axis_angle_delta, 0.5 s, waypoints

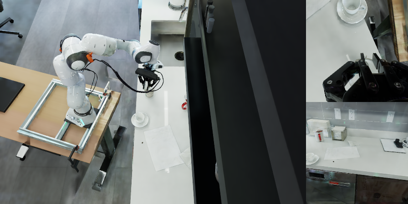R 384 229 134, -6 -36 -93, -99 11 2, 25. Camera 758 -748 1570, -17 52 -84, 95 31 0

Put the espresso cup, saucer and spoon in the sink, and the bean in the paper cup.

position: 0.2 -0.1 -0.4; rotation: 0.67 -0.69 -0.26 2.0; gripper: 0.0
